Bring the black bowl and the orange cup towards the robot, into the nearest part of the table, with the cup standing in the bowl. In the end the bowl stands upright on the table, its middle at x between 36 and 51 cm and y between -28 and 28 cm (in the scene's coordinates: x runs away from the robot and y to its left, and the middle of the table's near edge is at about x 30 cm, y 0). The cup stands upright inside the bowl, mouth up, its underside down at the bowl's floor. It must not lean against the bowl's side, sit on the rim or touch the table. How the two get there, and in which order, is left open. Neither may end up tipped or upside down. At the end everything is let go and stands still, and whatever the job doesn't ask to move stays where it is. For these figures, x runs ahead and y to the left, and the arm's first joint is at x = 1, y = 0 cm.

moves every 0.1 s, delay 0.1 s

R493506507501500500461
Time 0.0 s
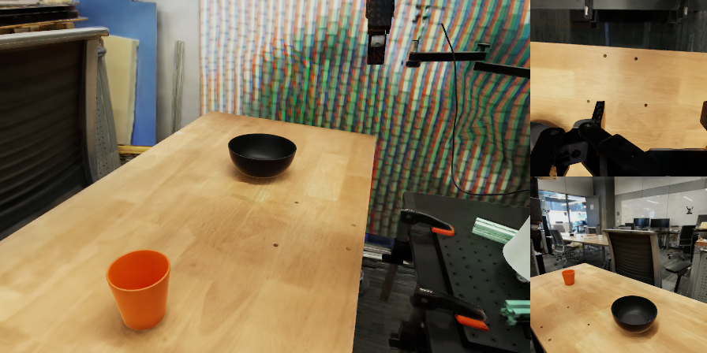C527 R539522385511599499475501403083e646432356

R487512515502500500461
R473524531504500501463
R463534546505501501472
R454543557506501500481
R449547563506501500489
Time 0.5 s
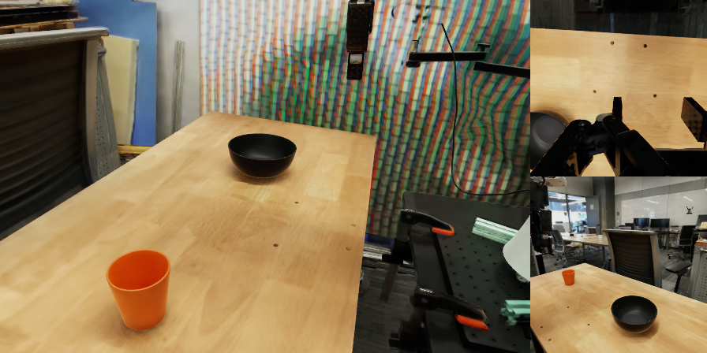C527 R532528392508600502474504403051e638431358

R446549565506500499500
R444549566506499499500
R444550565507499499500
R444550565507499500500
R446553564507499500500
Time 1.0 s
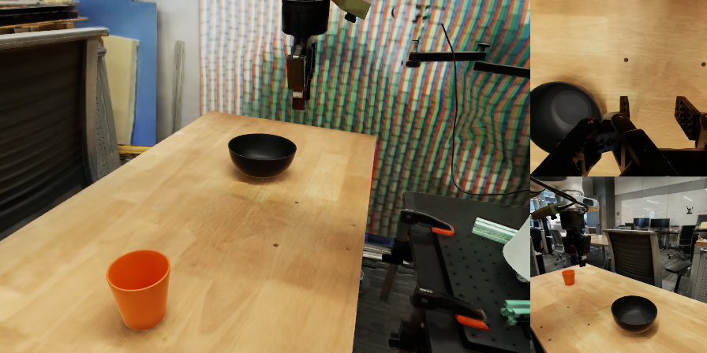C527 R515546413507599510473511404044e612429367

R447554564507500500500
R451553560507500500500
R455552555507500501500
R463543545506501501500
R471535536505501501500
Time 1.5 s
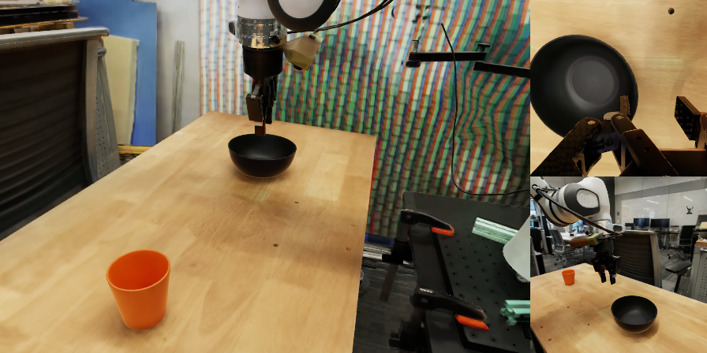C527 R500566432507598517473518405044e587437378

R478523527504501501500
R484514521504501501500
R489505515503501501500
R492500511
R494498509
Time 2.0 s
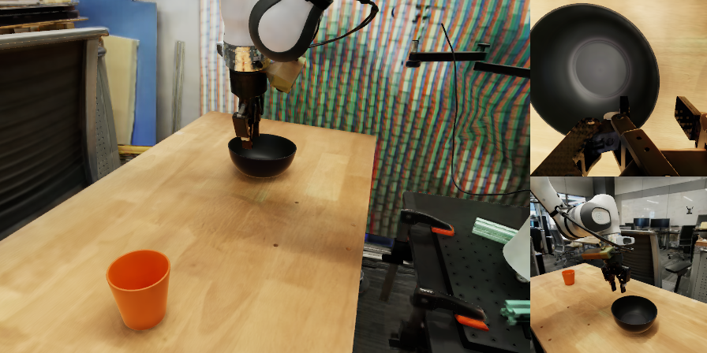C527 R494575439507598519473520406044e577444383

R495497508
R496498508
R497498507
R498499506
R498500505
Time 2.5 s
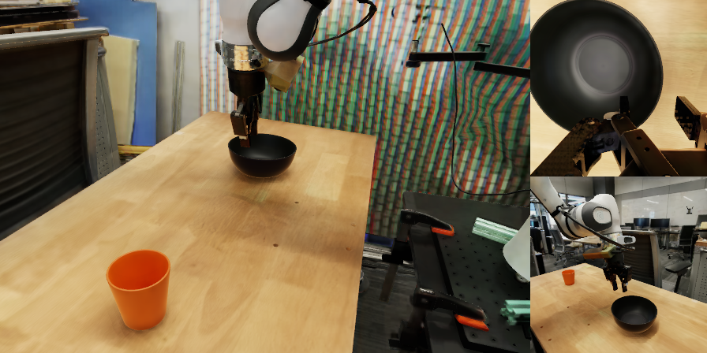C527 R493575440507598521472522406044e577444383

R499500503
hold
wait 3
R502505491
R505510484
R507521482
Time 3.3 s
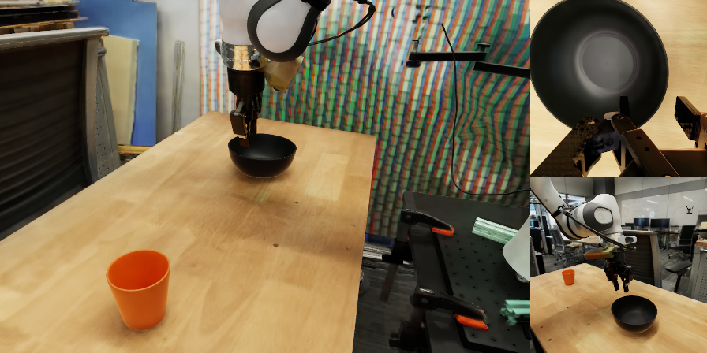C527 R493575441506598521472522407044e576445384

R509531483
R508533489
R506532495
R505524499
R504518501
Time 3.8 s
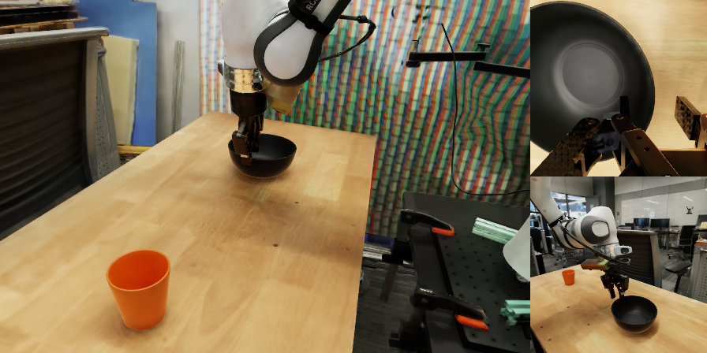C527 R495586438506598521472522406044e573447384

R503511502
R502506501
R502503501501500500460
R501501501501500500460
R501500500501500500460
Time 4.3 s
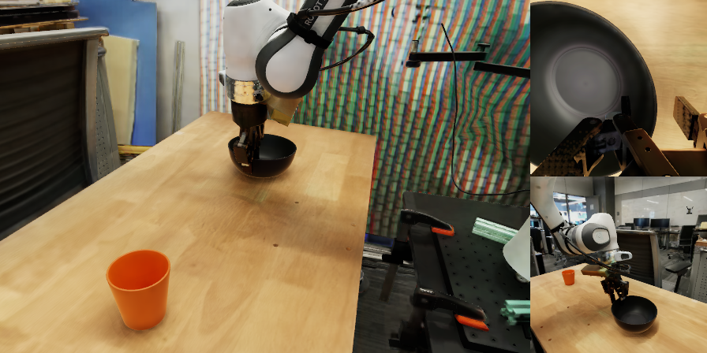C527 R495590438506598521472522406037e571449385

R501499500500500500467
R502499500500500500475
R502499500500500500484
R501499499500500500492
R502500499
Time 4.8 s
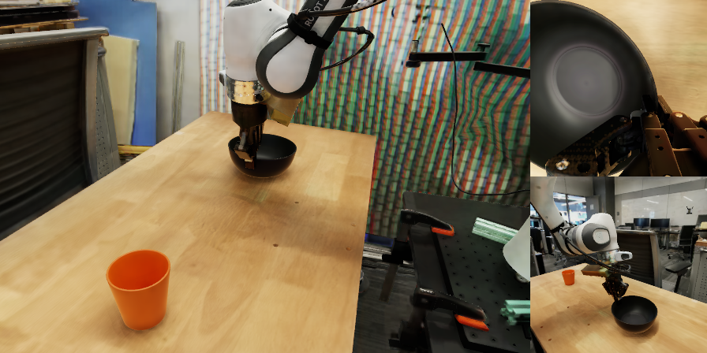C527 R495590438506598521472522407004e571449385

R502490499
R502481498
R501476498
R502473497
R504478496
R506484495
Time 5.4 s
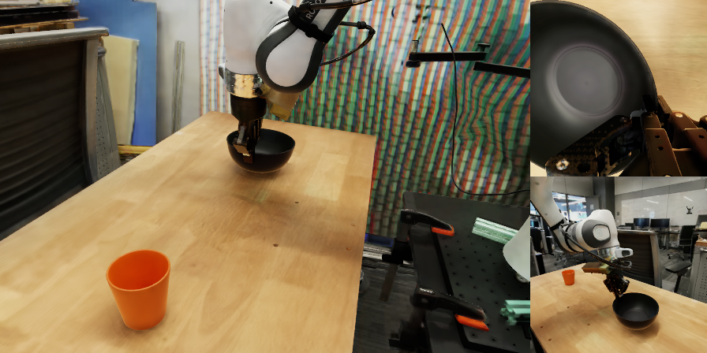C527 R494586439504597522471522407004e572448385

R508489494499499497496
R508492494499499497496
R508493494499499497496
R506493495
R505494497
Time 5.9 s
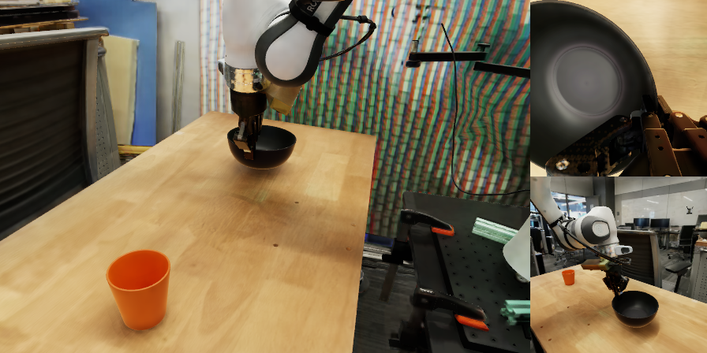C527 R495584439506597522472523407004e573447384

R503496498
R502499499
hold
hold
R498502500
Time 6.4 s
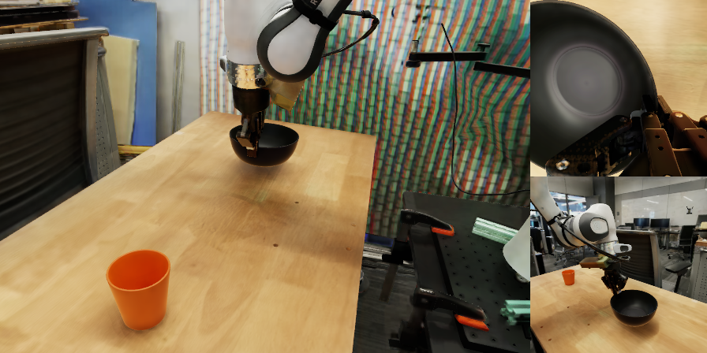C527 R496582438507597522473522406004e575445383

R498501501
R498501501
R498501501
R498501501
R498501501
R498501501
R498501490
R499501478
R501501455
R503500435
R506498420
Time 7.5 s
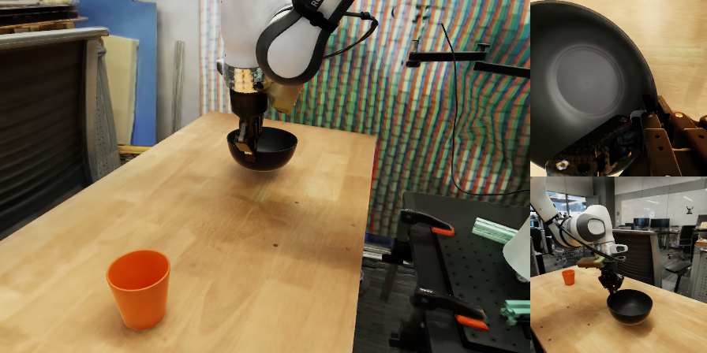C527 R495584431507598521474522406004e575445381

R508495412
R511493412
R512493414
R513493417
R513493418
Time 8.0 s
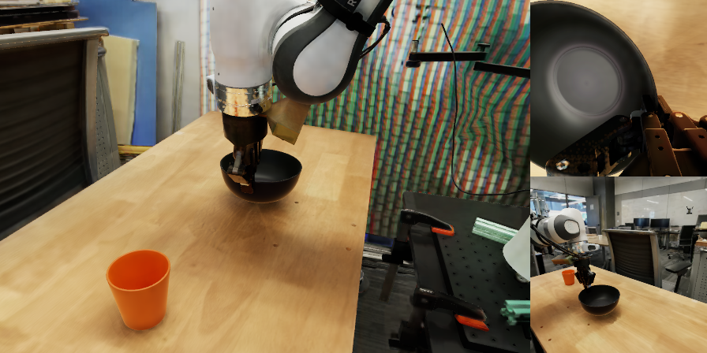C527 R495584397506598520474521406004e577441371

R513494419
R512494419
R511494424
R509495429
R508498442502502501496
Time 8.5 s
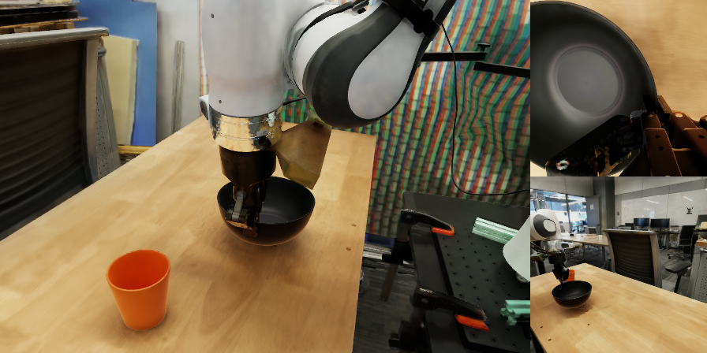C527 R498584360506598519474521406004e580439361

R506500453502502501496
R503504468502502500496
R501508477502502500496
R499512486502502500496
R497515491502502500496
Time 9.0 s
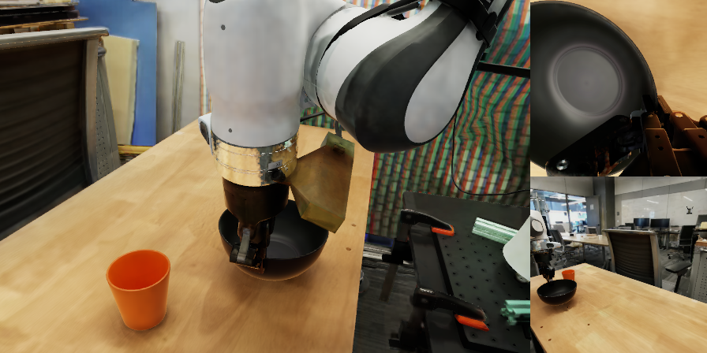C527 R500585346506598520474520406004e580440357

R496515496
R494514498
R493512499
R493510499
R493507499501501502540
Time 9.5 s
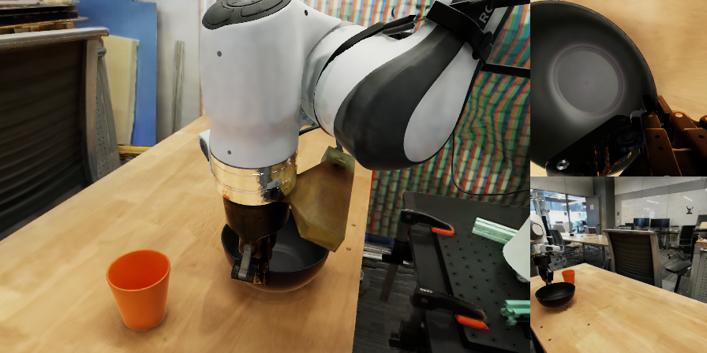C527 R501588345508598520474522406004e577441356

R493505499501501503540
R492504499501501503539
R493504499501501503530
R493504499501501503522
R495504499501501502514
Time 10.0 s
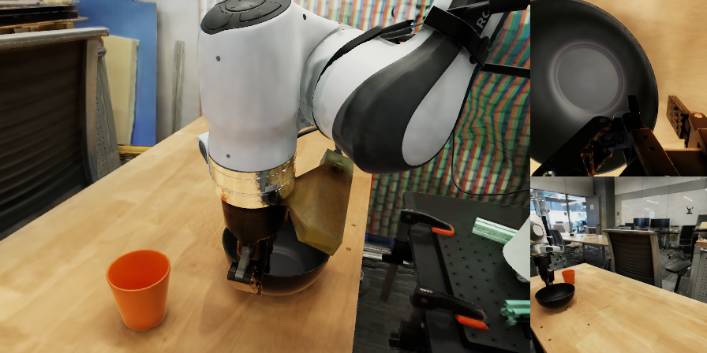C527 R500589345507598521473522406034e576442356

R497504499500500501506
R498503499
hold
hold
hold
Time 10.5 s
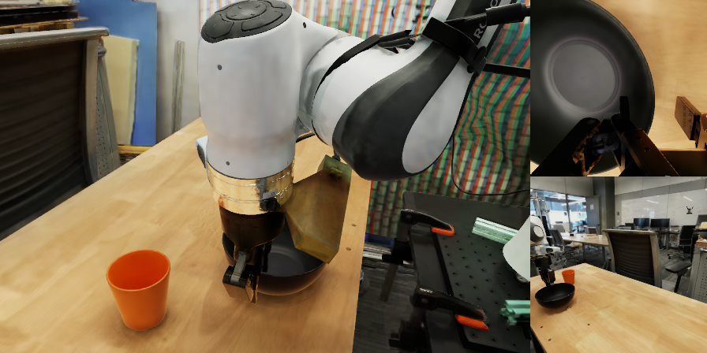C527 R499590344506598521472522406044e575443356

hold
hold
hold
hold
hold
